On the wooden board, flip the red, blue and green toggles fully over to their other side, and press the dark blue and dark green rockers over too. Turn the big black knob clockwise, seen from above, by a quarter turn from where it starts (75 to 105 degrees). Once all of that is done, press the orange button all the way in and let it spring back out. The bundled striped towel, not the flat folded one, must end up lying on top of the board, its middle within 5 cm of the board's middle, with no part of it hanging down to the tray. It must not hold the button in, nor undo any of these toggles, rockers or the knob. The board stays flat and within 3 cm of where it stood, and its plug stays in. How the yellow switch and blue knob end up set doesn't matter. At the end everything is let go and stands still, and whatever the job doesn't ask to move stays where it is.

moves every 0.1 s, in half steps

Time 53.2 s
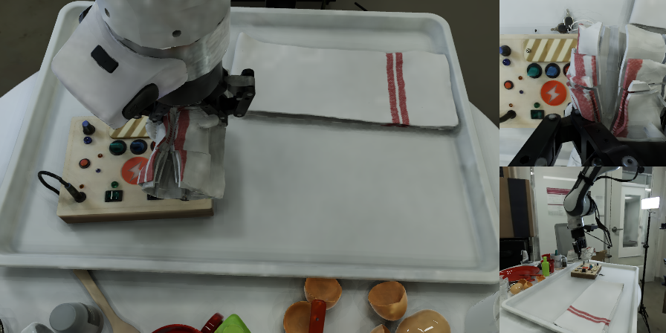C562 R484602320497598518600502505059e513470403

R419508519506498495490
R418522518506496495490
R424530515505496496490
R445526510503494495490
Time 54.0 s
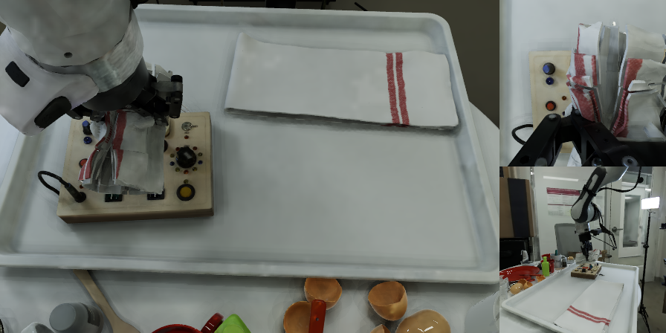C562 R467610324497598521600502505059e505476400

R493530495499496496490
R493524495498496494490
R493522495498496494490
R495520494496496495490
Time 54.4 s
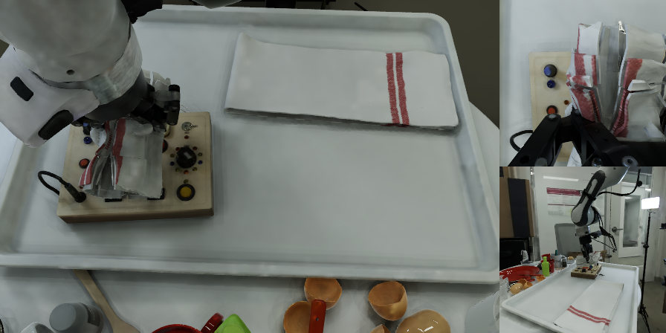C562 R466613324497598522600502505059e505479399

R498516494496496495490
R500516494498496494490
R503518495498496494490
R502514493498496494490
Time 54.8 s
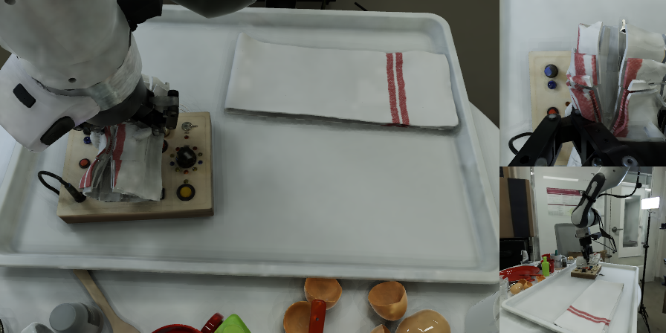C562 R465616324496597522600503505059e504480398

R503510495496496493490
R503506495496496493490
R503504495496496493490
R505502493496496493490
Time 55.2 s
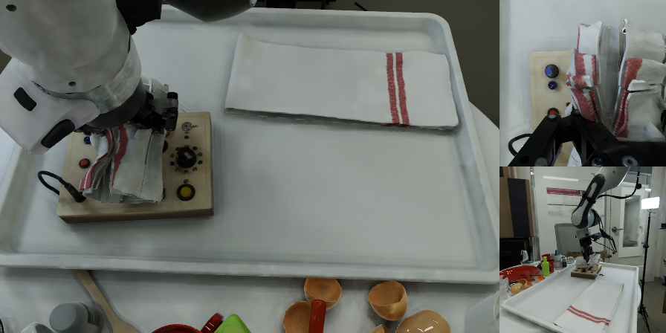C562 R465616324496597522600503506059e504481398

R506502495496496493490
R506502495496498495490
R506502498
R506502498
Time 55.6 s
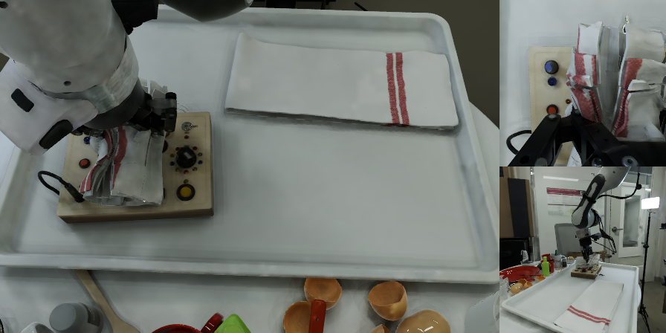C562 R465616323498598520600501507059e503481398

R506502500
R504500502
hold
hold
